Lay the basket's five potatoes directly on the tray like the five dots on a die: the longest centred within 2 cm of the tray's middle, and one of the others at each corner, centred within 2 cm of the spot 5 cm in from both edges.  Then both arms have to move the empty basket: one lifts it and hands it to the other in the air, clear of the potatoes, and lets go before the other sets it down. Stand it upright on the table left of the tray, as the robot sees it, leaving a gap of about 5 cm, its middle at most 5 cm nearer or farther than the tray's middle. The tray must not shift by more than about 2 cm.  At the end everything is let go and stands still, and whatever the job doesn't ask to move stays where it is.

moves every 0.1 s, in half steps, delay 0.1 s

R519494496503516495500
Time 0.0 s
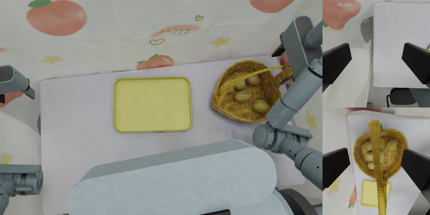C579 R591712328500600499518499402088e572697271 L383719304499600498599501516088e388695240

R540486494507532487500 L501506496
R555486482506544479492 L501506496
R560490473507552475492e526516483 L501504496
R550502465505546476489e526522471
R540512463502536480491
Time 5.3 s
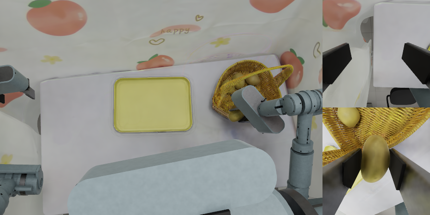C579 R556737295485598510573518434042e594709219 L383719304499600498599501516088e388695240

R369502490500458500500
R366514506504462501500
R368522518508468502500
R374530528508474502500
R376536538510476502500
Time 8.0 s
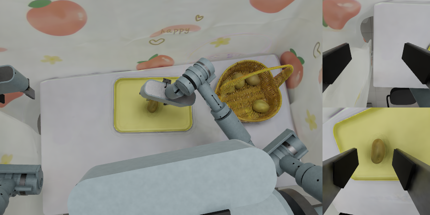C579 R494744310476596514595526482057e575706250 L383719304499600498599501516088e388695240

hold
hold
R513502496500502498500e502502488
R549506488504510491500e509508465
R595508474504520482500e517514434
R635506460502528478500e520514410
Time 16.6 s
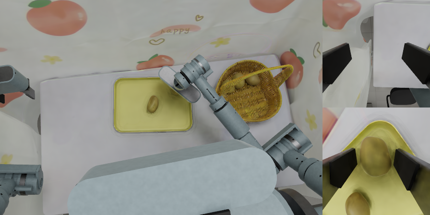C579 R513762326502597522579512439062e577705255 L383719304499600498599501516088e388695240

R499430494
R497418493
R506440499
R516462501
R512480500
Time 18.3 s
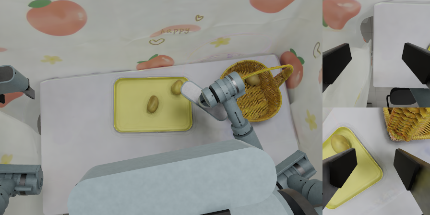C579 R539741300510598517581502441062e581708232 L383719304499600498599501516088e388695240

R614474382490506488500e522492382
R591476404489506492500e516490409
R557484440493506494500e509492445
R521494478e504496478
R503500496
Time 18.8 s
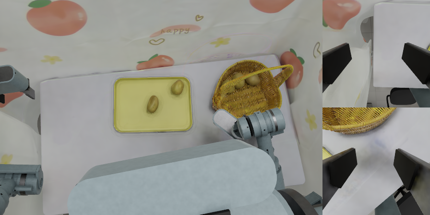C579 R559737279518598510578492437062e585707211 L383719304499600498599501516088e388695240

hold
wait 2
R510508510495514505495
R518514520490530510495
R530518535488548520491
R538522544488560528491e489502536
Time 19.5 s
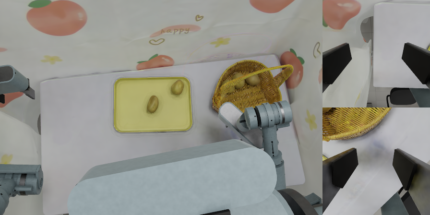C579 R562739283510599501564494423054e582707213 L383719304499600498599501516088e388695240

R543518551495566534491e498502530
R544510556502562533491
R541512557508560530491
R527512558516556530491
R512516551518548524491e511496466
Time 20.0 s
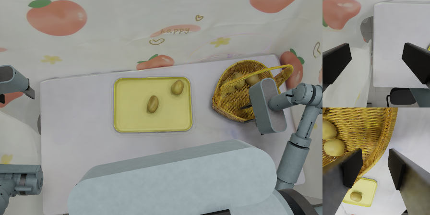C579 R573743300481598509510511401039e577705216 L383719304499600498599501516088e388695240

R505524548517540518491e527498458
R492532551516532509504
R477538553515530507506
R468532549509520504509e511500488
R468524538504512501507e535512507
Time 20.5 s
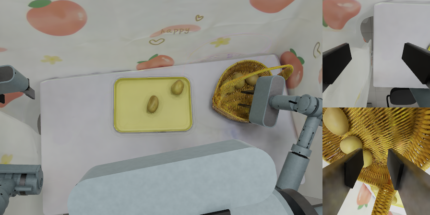C579 R569751314477593529478524406044e576703208 L383719304499600498599501516088e388695240

R487512526
R493504505
hold
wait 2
R484506517502504502507
R466514536501510504507
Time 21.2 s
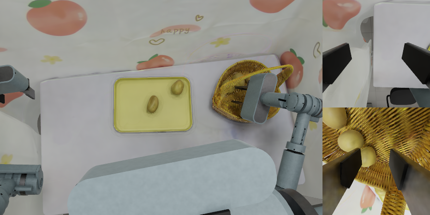C579 R566753319478592532475526407051e579705210 L383719304499600498599501516088e388695240

R467526542500512502506e510510531
R475536542498510500500e525514536
R487540532498506498500
R489538524
R494524511498502500495e518506512
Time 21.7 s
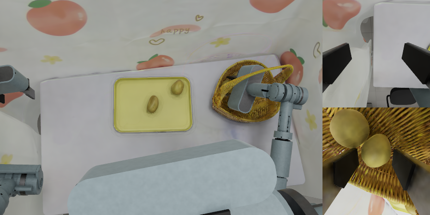C579 R559761329480592533467526409056e579706216 L383719304499600498599501516088e388695240

R498506502498500500495e519506508
R502500500500500500491
R500500500500500500491
R500500500500500500491
R500500500500500500495
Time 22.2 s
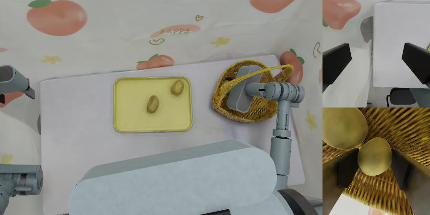C579 R560763328481593532467525409050e581707217 L383719304499600498599501516088e388695240

R500500500500500500495
R500500500500500500495
R500500500500500500505
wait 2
R507486487
R511470474
R516450452500496502500
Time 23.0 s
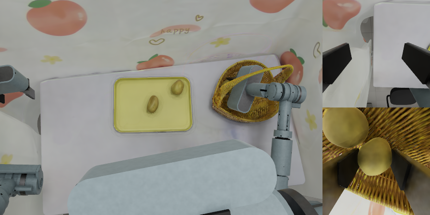C579 R561759326481593533467525409050e583707215 L383719304499600498599501516088e388695240

R519434436502492502500e545500460
R509430426501486504500e554500456
R500432418501478506500
R488448430501474506500
R477464442501474506500
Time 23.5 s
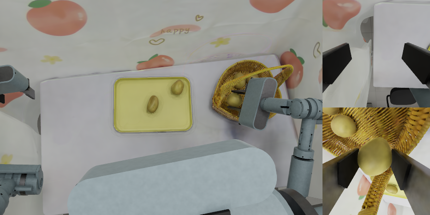C579 R561742307471591529481524405050e591706206 L383719304499600498599501516088e388695240

R463474450498470508500
R453482452498466508500
R430490451499460506500
R406494450499454506500
R387502461499454506500
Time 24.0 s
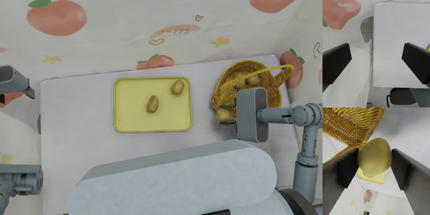C579 R545738293457589514514522403050e593706206 L383719304499600498599501516088e388695240

R379510472500456502500
R373514485502460500500
R371518494504464499500
R371520503504466499500
R376522508505468497500
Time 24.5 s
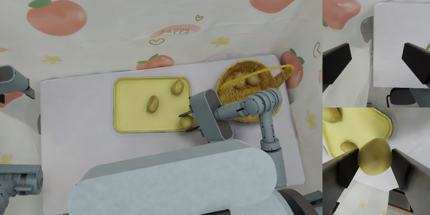C579 R511743289455589499547523415050e584708219 L383719304499600498599501516088e388695240

R373524513505470495500
R374524515505472495500e448492583
R378530516505474495500e452488586
R380532517507474495500
R394536517507478495500
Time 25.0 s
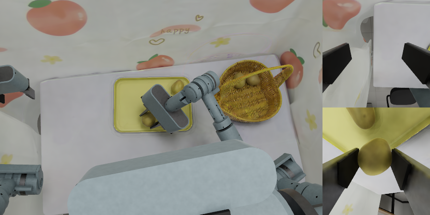C579 R479751293460591492568524431050e570705238 L383719304499600498599501516088e388695240

R413538515507482497500
R441540510504488499500e483486554
R466540505500494498500e503494547
R486532507
R496520501
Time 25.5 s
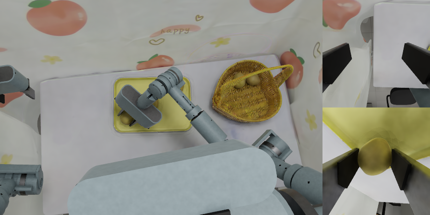C579 R464761296463592492575525439050e563701249 L383719304499600498599501516088e388695240

R498508500500498500515
R500502500500498500515e507500514
R500500500500500500505e508502512
hold
hold
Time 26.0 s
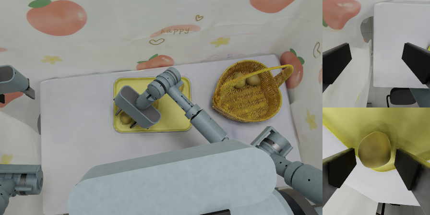C579 R463762295462592491575525439065e563701251 L383719304499600498599501516088e388695240

hold
R506474501
R510450502
R511430506
R513422505e510496531
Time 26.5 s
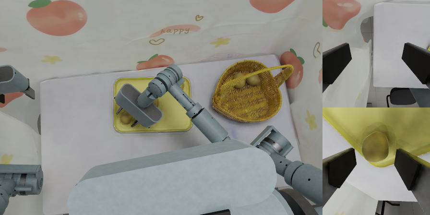C579 R466753295463592491576524440065e564701252 L383719304499600498599501516088e388695240

R519440508e520500533
R529462510
R517482506
R504496503
hold
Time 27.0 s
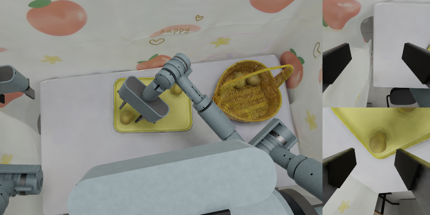C579 R470743297462592492576525440065e567702256 L383719304499600498599501516088e388695240

hold
R508502500502500498500e503502495
R526506501507498495500e507508483
R553510502512496490500e513514466
R581514504515496485500e520518451
R604514503518496479500e525520438
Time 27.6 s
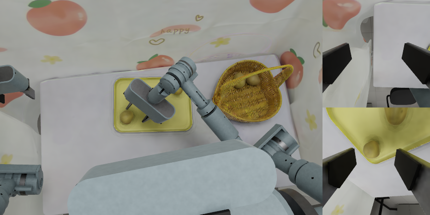C579 R480745298469595498579525444065e569704249 L383719304499600498599501516088e388695240

R631514500519496475500e530520424
R650508496518498471500e535518415
R666500487517504469500e536514413
R673492480513506466500e536510411
R680486467509508465500e534504413
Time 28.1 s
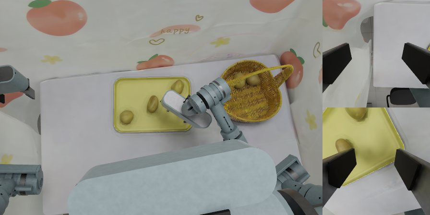C579 R522746296498599514585510447065e577708229 L383719304499600498599501516088e388695240

R670478457505510466500e533500417
R655474452502510470500e529496426
R628474454501508476500e527494438
R596480460500508482500e519494455
R556486475498506489500e511496474
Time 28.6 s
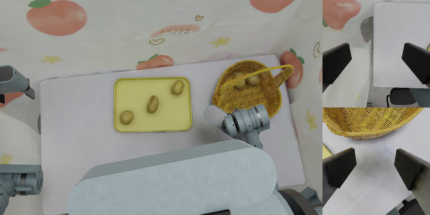C579 R559739285524596516580490441065e584707212 L383719304499600498599501516088e388695240

R518496491e504498493
hold
hold
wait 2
R507502504501516504495
R516504509501534506495
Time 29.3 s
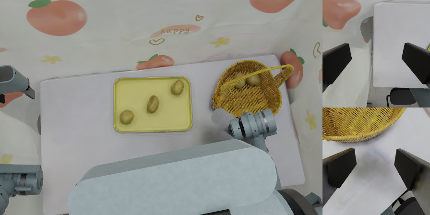C579 R564739285526596513574490433062e583707211 L383719304499600498599501516088e388695240

R525508515500552512491
R529510520498564518491e479500524
R531510527502568521491e489502526
R533506537508570522491
R530508543513568525491
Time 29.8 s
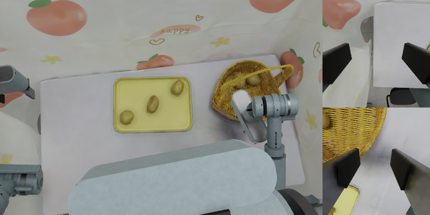C579 R571741291515599504528500404048e579706213 L383719304499600498599501516088e388695240

R525510546515566526491e498498502
R521516549520560524491e516502493
R517520558524552523492
R508530561524546521504
R501540566525544519500e519496467
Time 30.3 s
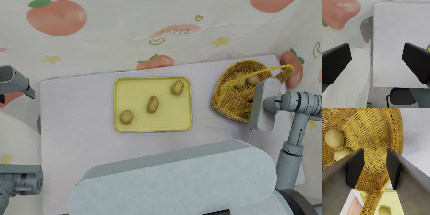C579 R576745307499597523473522406040e577705210 L383719304499600498599501516088e388695240

R495536556520530514508e540506486
R496526552514518509506
R499514526505508503500
R499504506e511504504
Re512504502
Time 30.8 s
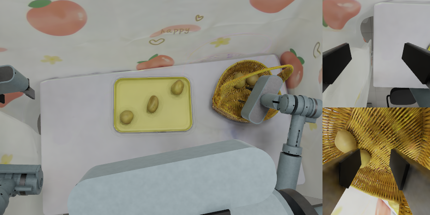C579 R575752317496594533456528415048e580704208 L383719304499600498599501516088e388695240

hold
hold
hold
R492508519503506505508
R486514540508510510508
R486520548506510509508e521510529
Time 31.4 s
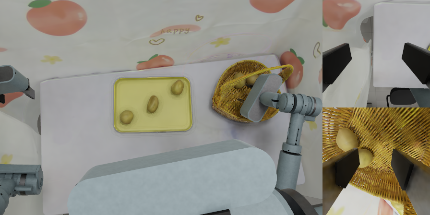C579 R574753322494593536452529417055e581705210 L383719304499600498599501516088e388695240

R492524549502510509506e529514540
R498528549499506506505
R496532548497506505500
R494532538499504504500
R495528525e518506520
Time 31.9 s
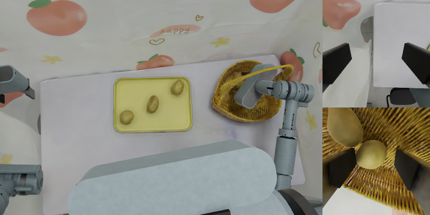C579 R571760334491592538445527421064e583707218 L383719304499600498599501516088e388695240

R498516512500502500495e520506512
R502504502500500500495
R500500500500500500491
R500500500500500500491
R500500500500500500491
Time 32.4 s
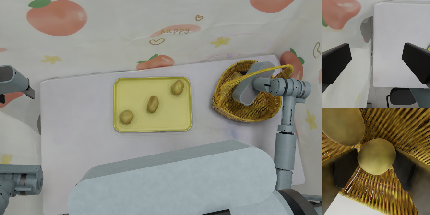C579 R571763335490592537445526421056e585708221 L383719304499600498599501516088e388695240

R500502500500500500491
R500500500500500500495
R500500500500500500495
R500500500500500500495
R500500500500500500505
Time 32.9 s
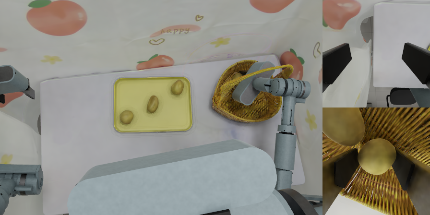C579 R571763335490592537445526421055e584707219 L383719304499600498599501516088e388695240

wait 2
R497480477
R493460454
R484442427498500500500
R476428407496500497500
R462430405495500497500e500490447
R457440410493502496500e506492462
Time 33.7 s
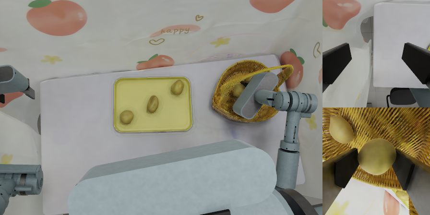C579 R565746313492594533445524420055e582705208 L383719304499600498599501516088e388695240

R454454425493500494500
R449462441495498495500
R435472450493496496500e489500502
R426480454493496496500e493506517
R414486470495492497500
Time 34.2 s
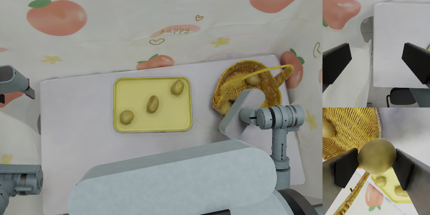C579 R551738299496596527447521418055e578704206 L383719304499600498599501516088e388695240

R399492476495488497500
R381498494498484500500e472506547
R368506508500480502500e478510567
R374514526502478502500
R372516537504478503500
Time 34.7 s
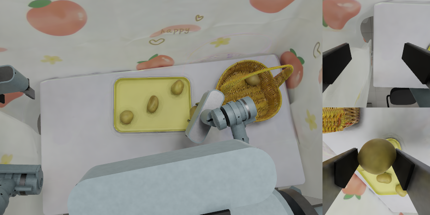C579 R520739298493597524460519410055e571704217 L383719304499600498599501516088e388695240

R379520545505478505500e476500581
R378522551505478505500e483502595
R388528561505478503500
R388528559505478507500
R388534559505480507500e476484587
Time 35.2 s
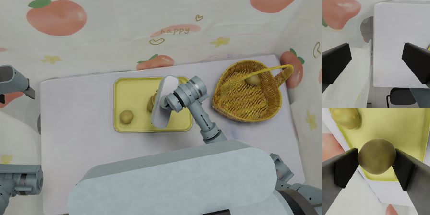C579 R488747312483595526478522405055e562702237 L383719304499600498599501516088e388695240

R392538562505480505500e481480596
R409544555505482503500
R427548550505486503500
R447544530503490505500e491484547
R472542517e502492539
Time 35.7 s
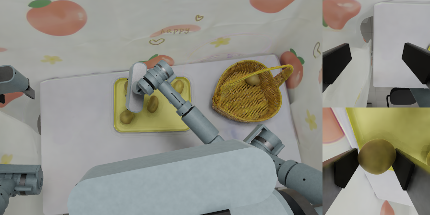C579 R464758324473593526491525404055e556698253 L383719304499600498599501516088e388695240

R485530511500496500500
R495520503
R500510500500500500515
R500502500500500500515
R500500500500500500505
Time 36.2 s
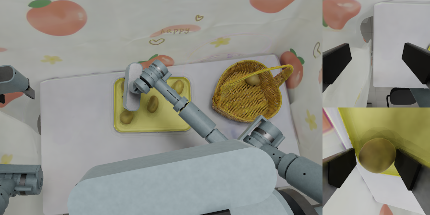C579 R463763326473593526492525403070e556697257 L383719304499600498599501516088e388695240

hold
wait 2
R503474496
R507448493
R508430491e512502513
R510422490e511500518
